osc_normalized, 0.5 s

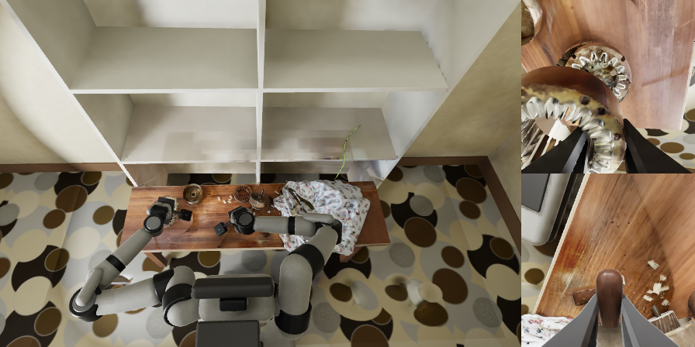R 343 2 113, 2 -4 -100, 89 46 0, 17. L 384 322 169, 23 20 -95, -96 20 -19, 26. Camera -121 -45 1342, 51 -3 -86, -4 -100 1

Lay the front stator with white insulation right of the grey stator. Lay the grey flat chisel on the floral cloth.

[0.043, -0.155, 0.027, -0.017, -0.005, 0.089, 1.00, 0.005, -0.086, 0.000, -0.029, 0.030, 0.017, 1.00]
